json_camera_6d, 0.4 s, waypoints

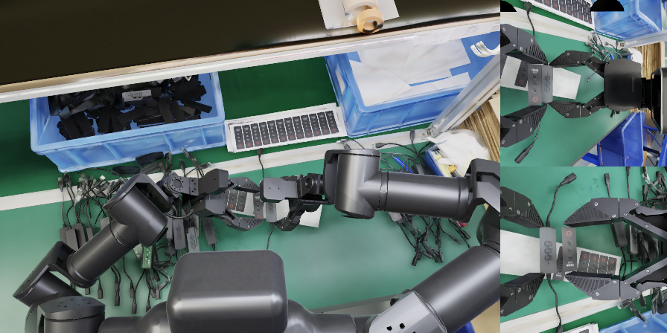R 73 107 1131, -34 31 89, -4 -95 32, 75. L 20 99 1097, 79 17 60, 4 95 -32, 71. Camera 1151, 0 -32 -95
{"right": {"position": [0.073, 0.107, 1.131], "rotation": [-0.940, -0.075, -0.333, -0.037, -0.947, 0.318], "gripper": 0.075}, "left": {"position": [0.020, 0.099, 1.097], "rotation": [0.617, -0.276, -0.736, 0.043, 0.947, -0.319], "gripper": 0.071}}

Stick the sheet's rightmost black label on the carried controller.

{"right": {"position": [0.073, 0.107, 1.130], "rotation": [-0.940, -0.066, -0.336, -0.047, -0.948, 0.316], "gripper": 0.069}, "left": {"position": [0.020, 0.096, 1.094], "rotation": [0.612, -0.276, -0.741, 0.046, 0.948, -0.314], "gripper": 0.064}}
